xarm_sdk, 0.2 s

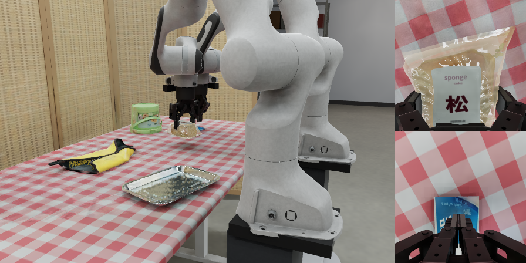R 518 -469 62, 0 1 -100, -91 40 0, 1. L 456 -215 79, 4 0 -100, -34 -94 -1, 73. Camera -181 968 385, 43 -87 -24, -90 -44 -1
right.set_servo_cartesian([518.0, -468.7, 61.8, -179.9, 0.4, -113.8])
right.set_gripper_position(12)
left.set_servo_cartesian([456.3, -214.7, 79.4, -179.2, -1.9, -19.9])
left.set_gripper_position(729)

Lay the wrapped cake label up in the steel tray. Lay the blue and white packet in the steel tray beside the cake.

right.set_servo_cartesian([520.6, -465.0, 61.1, -179.9, 0.4, -113.8])
right.set_gripper_position(412)
left.set_servo_cartesian([456.1, -215.6, 80.4, -179.4, -2.0, -19.9])
left.set_gripper_position(730)
